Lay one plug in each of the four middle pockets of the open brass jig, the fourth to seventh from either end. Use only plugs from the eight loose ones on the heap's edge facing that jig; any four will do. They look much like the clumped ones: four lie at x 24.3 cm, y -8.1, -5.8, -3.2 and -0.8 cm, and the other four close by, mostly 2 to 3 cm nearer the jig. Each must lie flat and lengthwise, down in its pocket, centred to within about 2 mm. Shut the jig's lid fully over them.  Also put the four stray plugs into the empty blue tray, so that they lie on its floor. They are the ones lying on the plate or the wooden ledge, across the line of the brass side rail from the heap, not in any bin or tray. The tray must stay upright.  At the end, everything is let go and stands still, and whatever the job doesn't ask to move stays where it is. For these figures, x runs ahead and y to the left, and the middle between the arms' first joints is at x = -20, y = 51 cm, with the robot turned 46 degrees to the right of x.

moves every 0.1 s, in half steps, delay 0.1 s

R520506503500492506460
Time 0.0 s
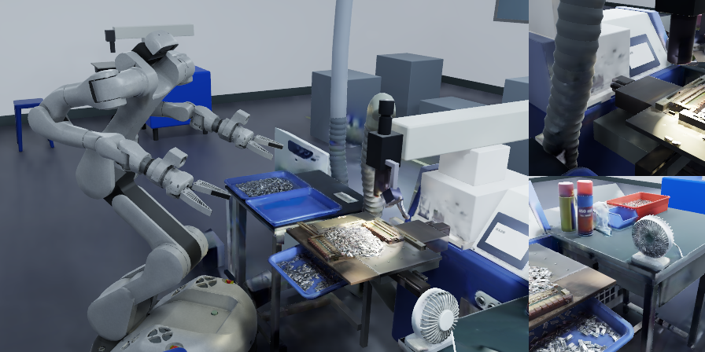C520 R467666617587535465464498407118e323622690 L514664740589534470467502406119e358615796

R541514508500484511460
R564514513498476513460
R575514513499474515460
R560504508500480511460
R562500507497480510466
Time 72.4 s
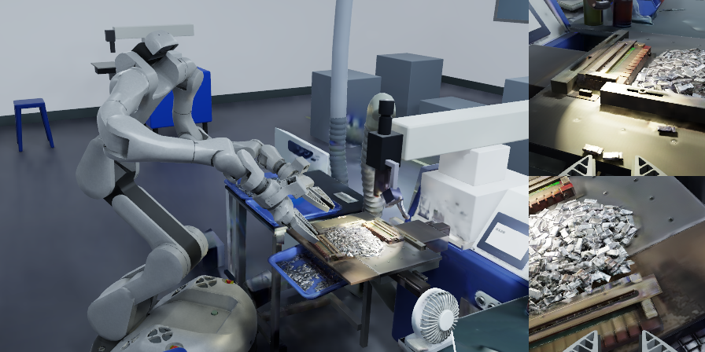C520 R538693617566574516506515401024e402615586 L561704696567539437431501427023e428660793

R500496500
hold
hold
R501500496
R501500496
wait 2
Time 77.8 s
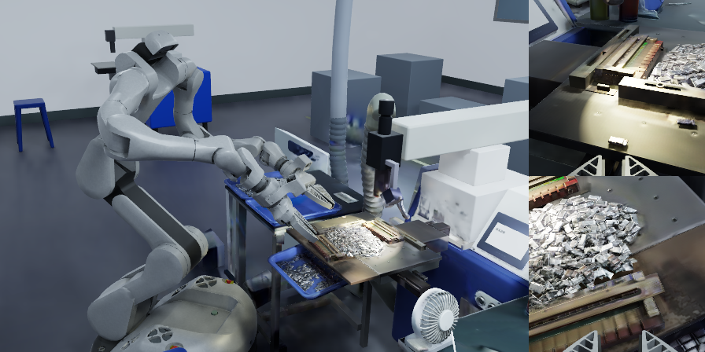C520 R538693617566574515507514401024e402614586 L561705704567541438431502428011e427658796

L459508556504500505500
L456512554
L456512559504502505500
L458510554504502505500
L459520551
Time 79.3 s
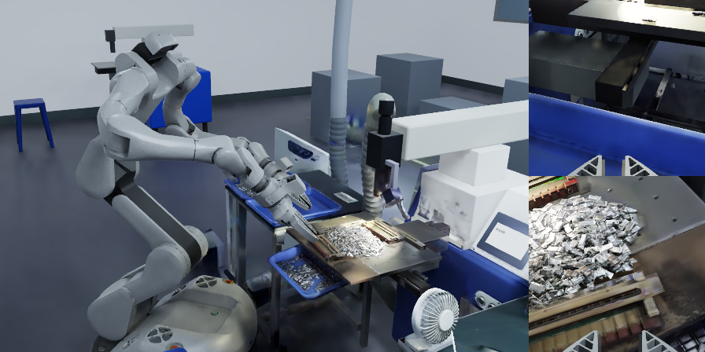C520 R538693617566574515507514401024e402614586 L544720733564547440431502428011e411650808

L496510506
L495508504
L495508504
L495508504
L497506503
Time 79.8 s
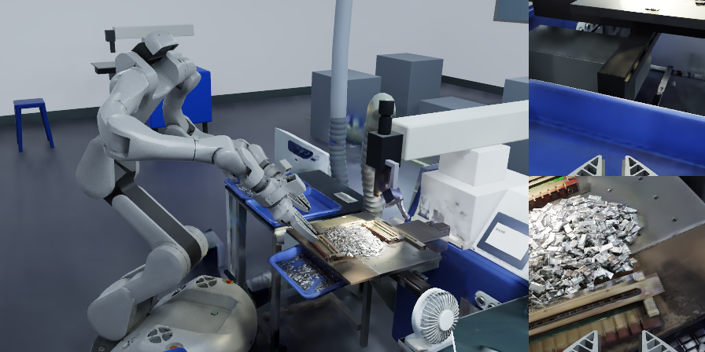C520 R538693617566574515507513401024e402614586 L543723735564547440431502428011e411650808

L498502501
L497498499
L499496496
L499496496
L499496498
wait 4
L504484492501502502514
L508468486501506502512
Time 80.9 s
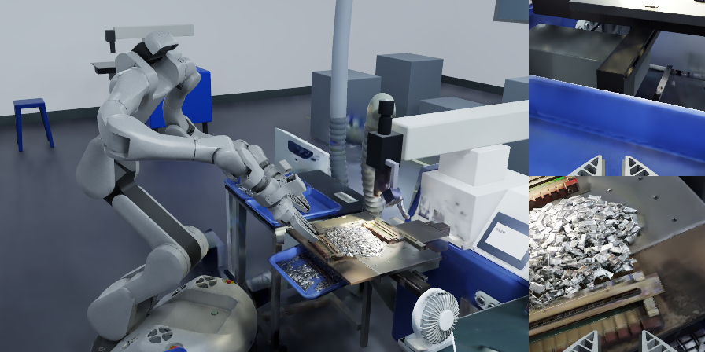C520 R538693617566574515507513401024e402614586 L543722734564548439430501428015e412649809

L518446479501510502508
L526432471502512499500
L540428453502516499500
L549434437500518500500
L554454433500518500500
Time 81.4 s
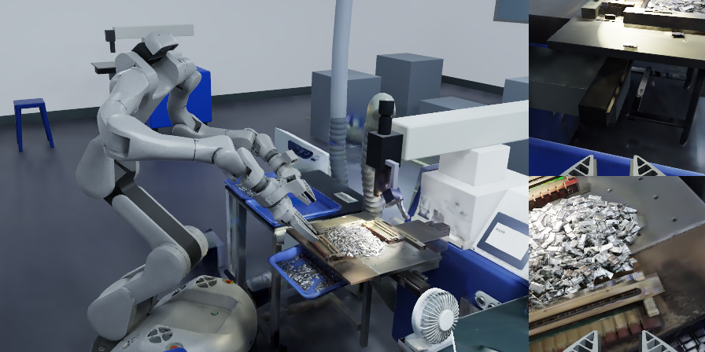C520 R538693617566574515507513401024e402614586 L548709725555549433422501437021e421648811

L556474439502514499500
L552486449502512499500
L552486449501512497500
L554490450502512499500
L553488453502512499500
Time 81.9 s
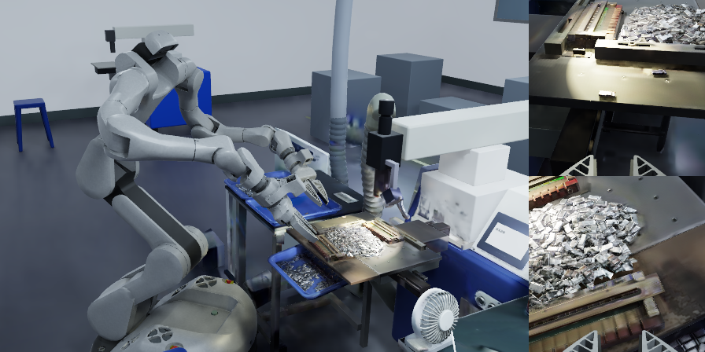C520 R538693617566574515507513401024e402614586 L558707709545550426415501448021e440649807

L538488475
L531490480499504498500
L525496476500506500500
L527494475
L527492481501504497500
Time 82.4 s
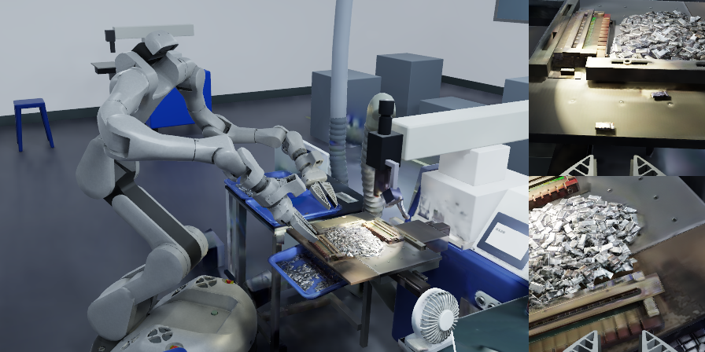C520 R538693617566574515507513401024e402614586 L564706702541550424412501453021e452648803

L520494486
L517494489500502500500
L514496491
L514498491500502500500
L512498491
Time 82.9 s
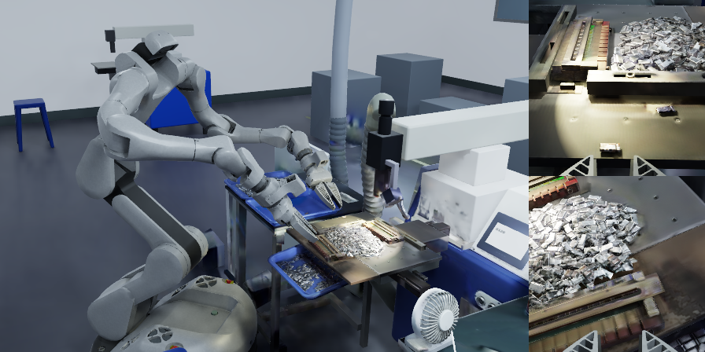C520 R538693617566574515507513401024e402614586 L567705699539551423411501455021e456647801

L512496491502502499500
L512496491
L511498496
L506500500
hold
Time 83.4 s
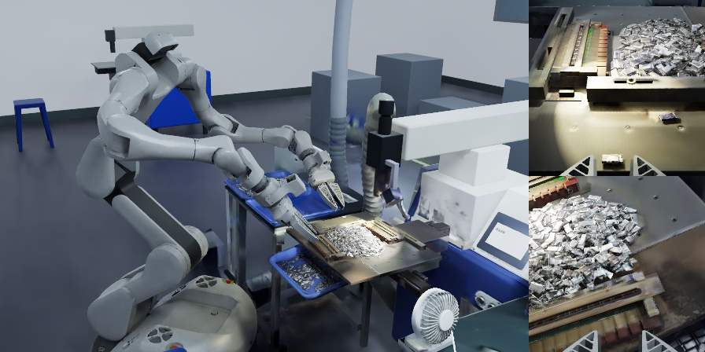C520 R538693617566574515507513401024e402614586 L569705697538551423410502456021e459647799

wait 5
L505502492500502500500
L509506484
L513504478
L513502478
L512500481
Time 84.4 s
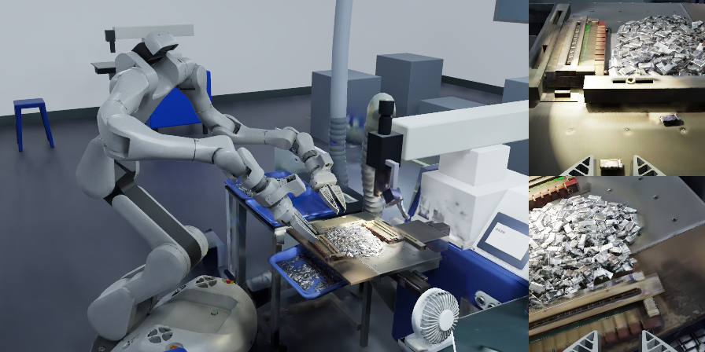C520 R538693617566574515507513401024e402614586 L570707693537551423410501457021e462647797

L507498489
L506500493
L506504493
L507506491
L505504492
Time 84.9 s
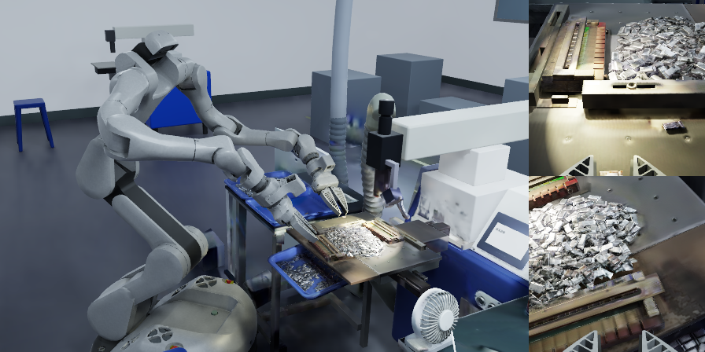C520 R538693617566574515507513401024e402614586 L571708691537551423410501457022e463647795

L504504494
L505506496
L504504499
hold
hold
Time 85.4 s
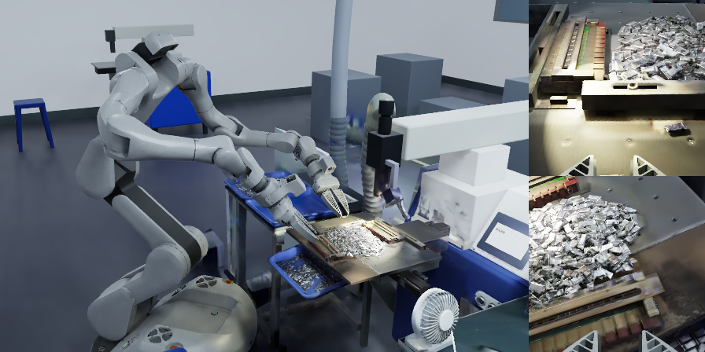C520 R538693617566574515507513401024e402614586 L572709690538551423410501457022e464647794

hold
L500502500500502500495
L500502500500502500495
L501502502500500500494
L501502502500500500494
L499502503500500500494
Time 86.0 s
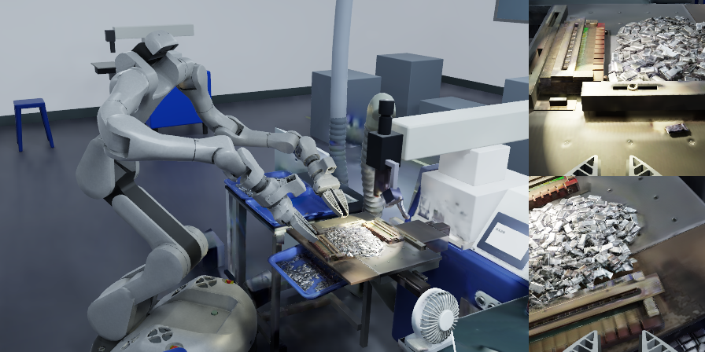C520 R538693617566574515507513401024e402614586 L572709690537551422409501458013e464647794

L499502503500500500495
L500500500500500500495
L500500500500500500495
L501500502500500500495
L500492500500500500507
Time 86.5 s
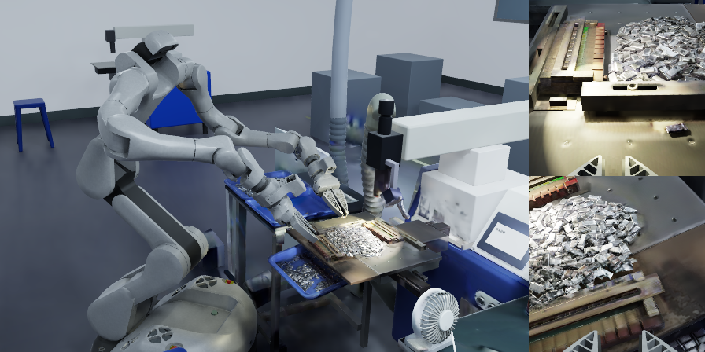C520 R538693617566574515507513401024e402614586 L572709690537551422409501458011e464647794

L500486500
L490478519
L480474537
L468486552
L463498561
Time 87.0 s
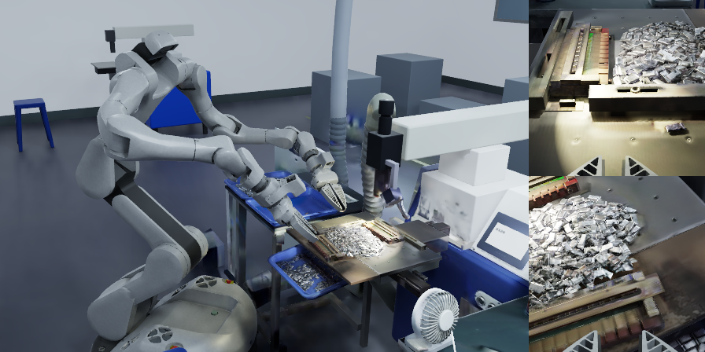C520 R538693617566574515507513401024e402614586 L570704697538551423410502457011e460646799

L465504551
L465506551
L463506556
L462510559
L461512557
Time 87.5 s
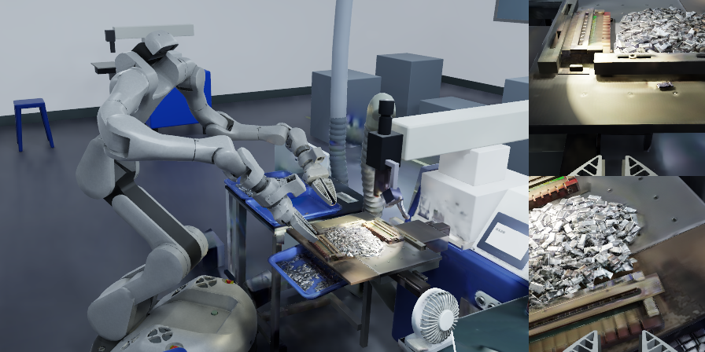C520 R538693617566574515507513401024e402614586 L562706712538551423410502457011e451645808

L462512559
L463510556
L463520556
L465532555
L468536552
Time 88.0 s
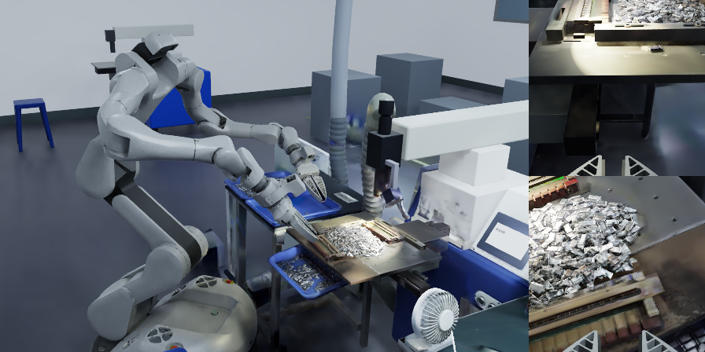C520 R538693617566574515507513401024e402614586 L555710727538551423410502457011e443643813

L474536539
L480536527
L486532520
L491526516
L491518510
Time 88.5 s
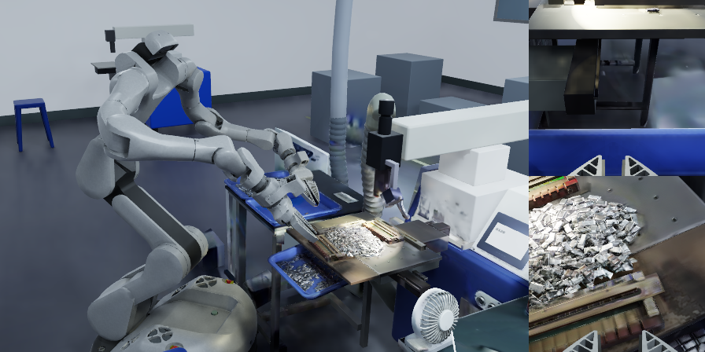C520 R538693617566574515507513401024e402614586 L550718735537551423410502457011e440643814

L494514507
L495514504
L495512504
L498508501
L498506501
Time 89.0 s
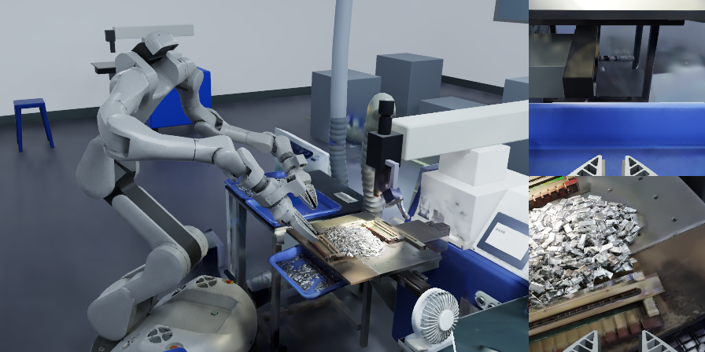C520 R538693617566574515507513401024e402614586 L549722737537551423410501457011e440643814

L498506501
L501506502e508494504
L500504500e508492504
L507496502
L504494499
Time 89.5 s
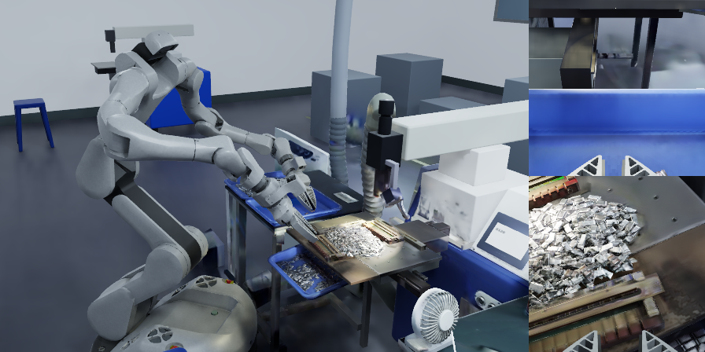C520 R538693617566574515507513401024e402614586 L548724738537551423409501458011e441642814

L503494497
L505494496
L505494496
L503494497
L501496497
hold
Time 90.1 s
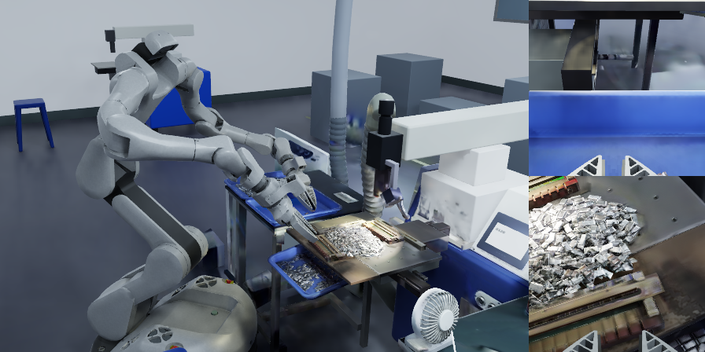C520 R538693617566574515507513401024e402614586 L549723738537551422409501458011e441642815

hold
hold
hold
L501484491500498500514
L502468482500496500512
L502448470500496500508
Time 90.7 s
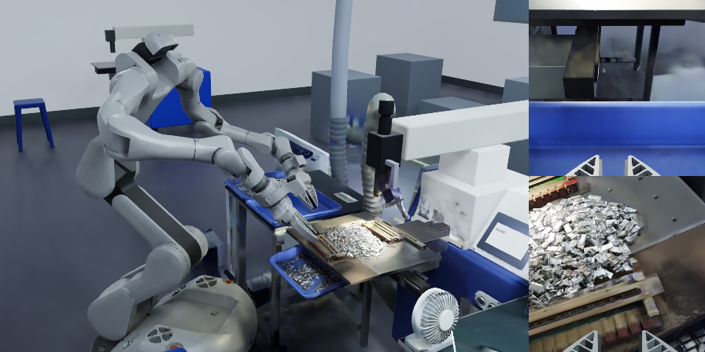C520 R538693617566574515507513401024e402614586 L550719736539550423410502456021e440642815

L501436461501496502500
L506440440501494502500
L508448423501494502500
L510470417500494500500
L516484422
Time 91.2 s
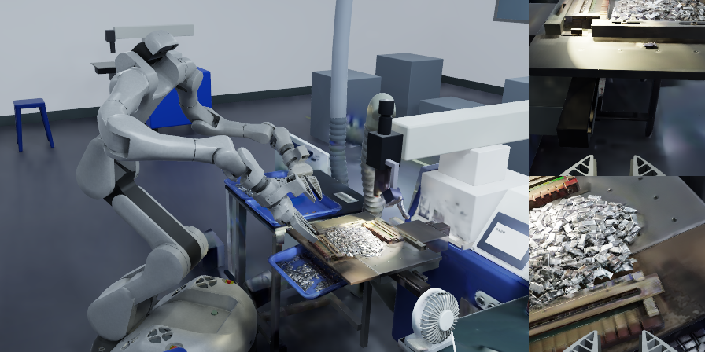C520 R538693617566574515507513401024e402614586 L552706720542551425412501452021e438643815

L519494431500496500500
L522492432500494500500
L521492430
L521492430499496498500
L525492433499494498500
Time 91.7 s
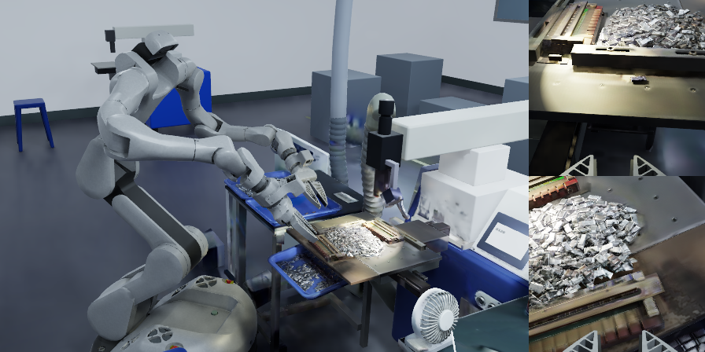C520 R538693617566574515507513401024e402614586 L555706703544551426414501449021e443648807

L523492430
L522492432499496498500
L516492462
L512496470
L512500468502496499500
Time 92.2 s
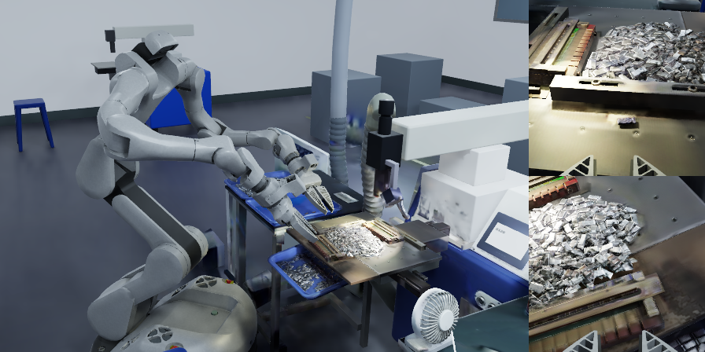C520 R538693617566574515507513401024e402614586 L559705689547550427416501447021e448652800

L513500465
L511498471
L511498479
L510500486
L509500488
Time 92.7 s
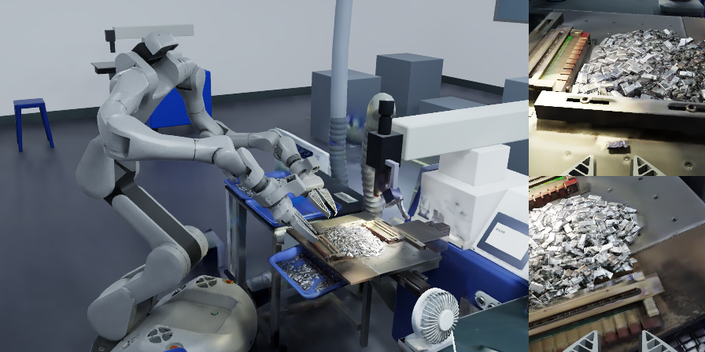C520 R538693617566574515507513401024e402614586 L560705682548550428416501445021e451654795

L507502489502498499500
L505502490
L505502490
L505500492
L506502493
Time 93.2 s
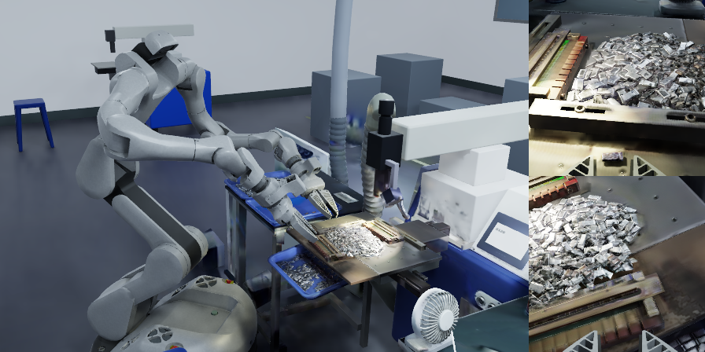C520 R538693617566574515507513401024e402614586 L561705679548550428417502445021e452654793

L503502497
hold
L503502501
hold
hold
hold
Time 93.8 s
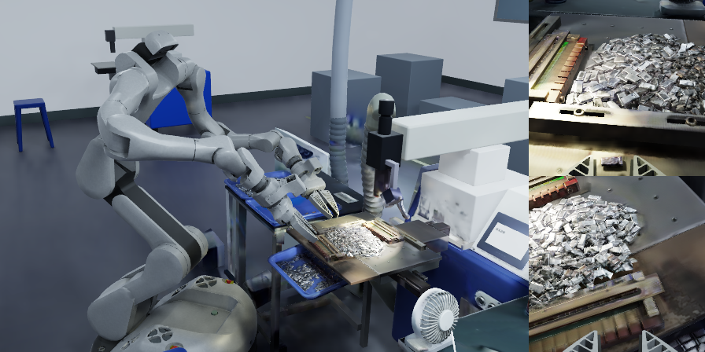C520 R538693617566574515507513401024e402614586 L562705679548550429417502445021e452654792

hold
L509506490500498500500
L514508480
L511504483
L512502487
L510504488
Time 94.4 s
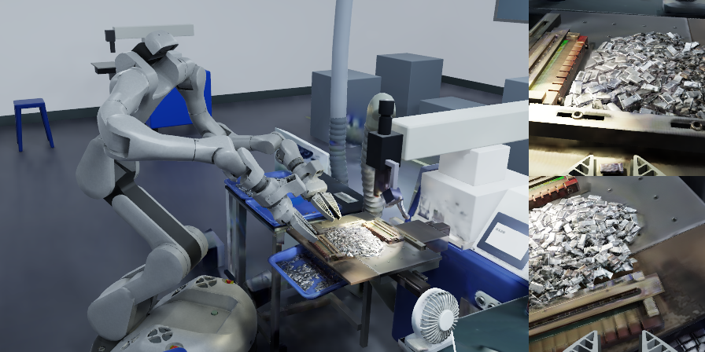C520 R538693617566574515507513401024e402614586 L563707676549551429417502444021e454655790

L510504488
L509502488
L507502491
L506504493
L505506496
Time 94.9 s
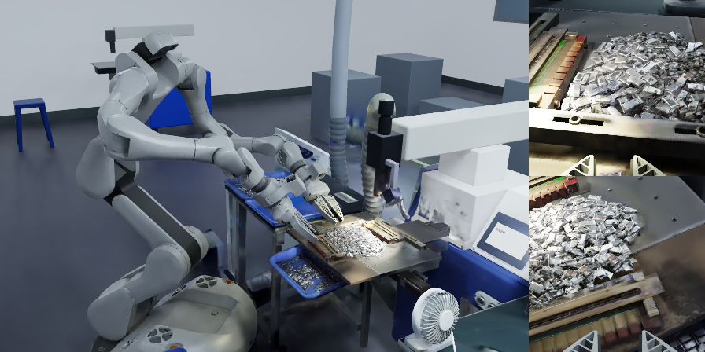C520 R538693617566574515507513401024e402614586 L565708674549551429417502444021e456655788

L504506494
L503504497
hold
hold
hold
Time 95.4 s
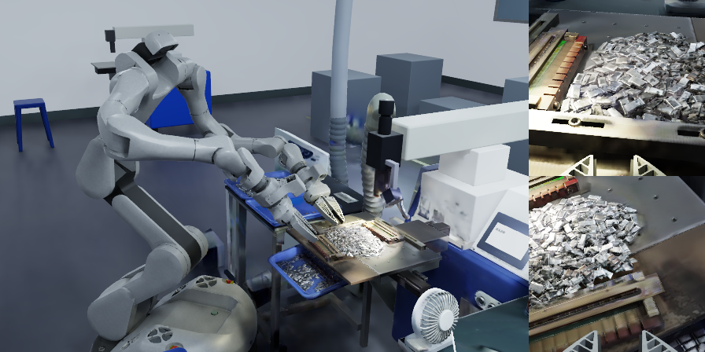C520 R538693617566574515507513401024e402614586 L566709673549550429417502444022e456655787

L498502501501500502495
L498502501501500502495
L500502500500500500494
L501502502500500500494
L501502502500500500494
L498502501500500500495
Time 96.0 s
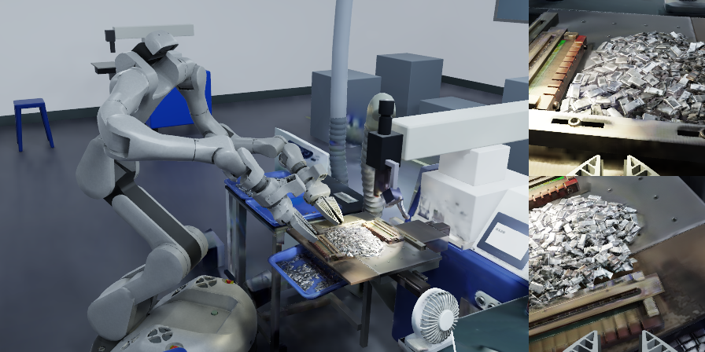C520 R538693617566574515507513401024e402614586 L566709673549550429417502444012e457655787

L498502501500500500495
L501502502500500500495
L500502500500500500495
L498494501500500500507
L498484501
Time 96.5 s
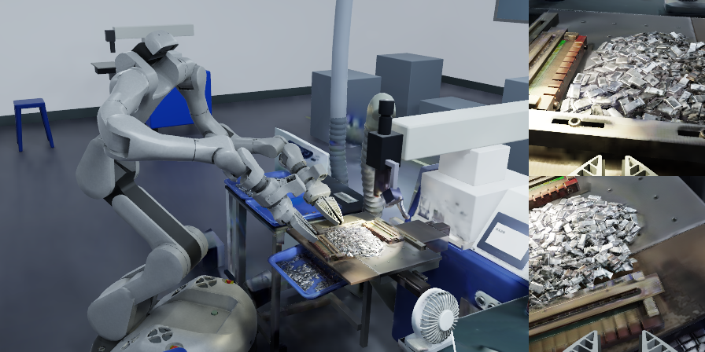C520 R538693617566574515507513401024e402614586 L566709673549551429417502444011e456655788

L490478519
L480474539
L466486553
L457496558
L460502553
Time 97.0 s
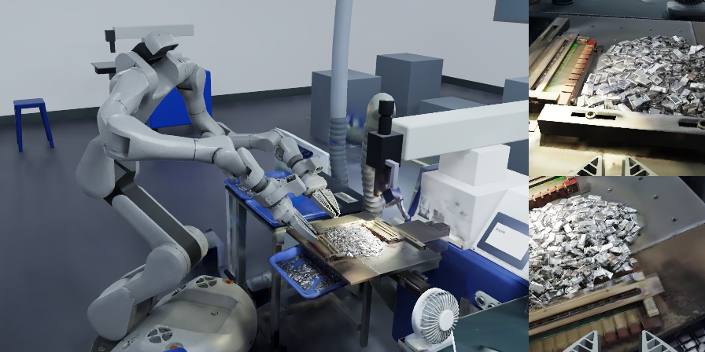C520 R538693617566574515507513401024e402614586 L562704683550550430418502443011e450654794

L459506551
L459506556
L457508556
L455508557
L456508559
